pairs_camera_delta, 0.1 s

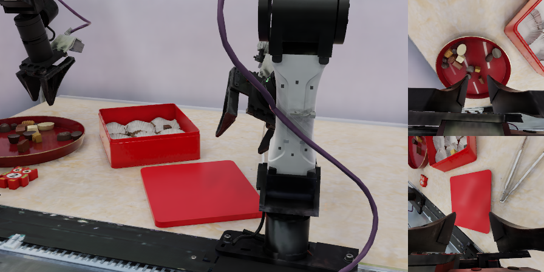R 70 1 994, -47 46 75, 88 35 33, 86. L -383 -94 1282, 16 79 59, 84 21 -50, 49. Camera 435, 0 -95 -32

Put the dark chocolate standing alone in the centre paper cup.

R: position x=+0 y=+0 z=+0 rotation rx=+0.1 ry=-0.1 rz=+0.0 grip=-1 | L: position x=-38 y=+0 z=-21 rotation rx=-2.4 ry=-2.7 rz=-1.5 grip=+1
